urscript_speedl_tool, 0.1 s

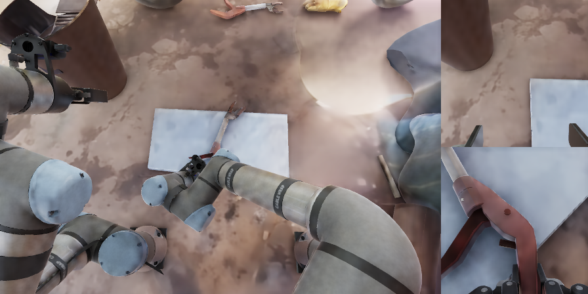R -60 873 194, 38 87 32, 64 0 -77, 20. L -339 501 312, 0 88 48, 100 1 -1, 88. Camera 920, -1 94 34, 100 1 0

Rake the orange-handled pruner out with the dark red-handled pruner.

speedl(in_tool([0.126, 0.000, -0.164, 0.00, 0.00, 0.00]), a=5) # right
rq_move(255) # right
speedl(in_tool([0.000, 0.000, 0.000, 0.00, 0.00, 0.00]), a=5) # left
rq_move(0) # left
